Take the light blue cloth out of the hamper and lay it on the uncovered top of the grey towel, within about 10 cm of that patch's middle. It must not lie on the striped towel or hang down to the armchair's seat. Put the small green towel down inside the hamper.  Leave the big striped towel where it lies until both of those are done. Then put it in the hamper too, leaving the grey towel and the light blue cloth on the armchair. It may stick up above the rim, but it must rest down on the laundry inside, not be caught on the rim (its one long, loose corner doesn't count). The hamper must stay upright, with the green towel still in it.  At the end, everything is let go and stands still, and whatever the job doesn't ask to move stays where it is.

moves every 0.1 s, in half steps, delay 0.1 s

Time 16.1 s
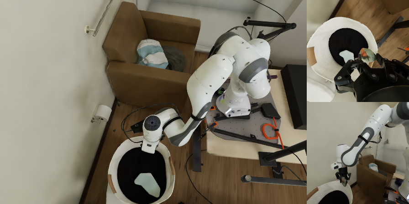C563 R505782322500600501586499552053e583645373

R504654454497494500490
R499660474
R495642486
R494622488
R491586489
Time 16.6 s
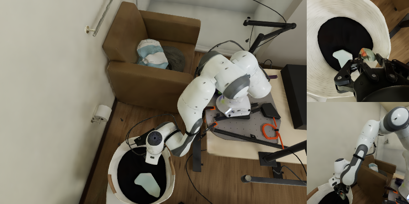C563 R508811318501600500585499553053e572659365

R489560487
R489528487
R491508489
R493496490
R496494492
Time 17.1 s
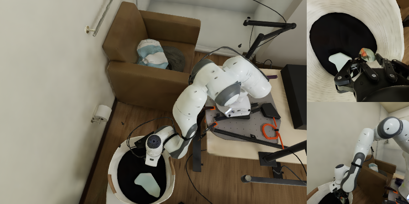C563 R507819317501600500585499553053e567667362

R498494493
R501496496
R501496498
hold
R500496503
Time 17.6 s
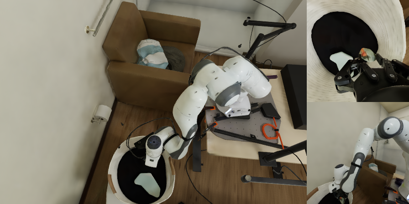C563 R506819316500600499584500554053e567667362

R500498503
R500498503
R502498501
R502498501
R502498501
R502498501
R502498501
R493514502
R483532503
R465564504
R449592502
R444600499
R446598495
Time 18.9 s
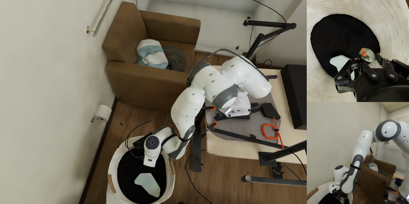C563 R503824318500600501585500553053e565671361

R458588494
R469580492
R479570492
R483566493
R486548495498498499525
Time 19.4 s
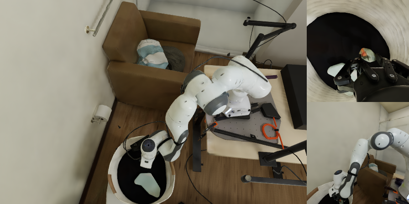C563 R499837318500600501585500553053e560683359

R486534495498498499525
R488522496498498499525
R491516496498498499518
R492514497498498499508
R494516498
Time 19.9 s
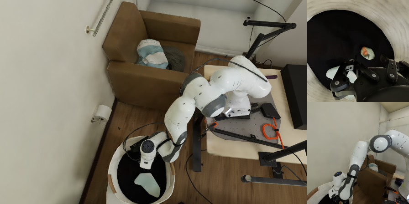C563 R498840317500600501585500553078e559687359

R496516499
R497512500
R500506500
hold
R502498497
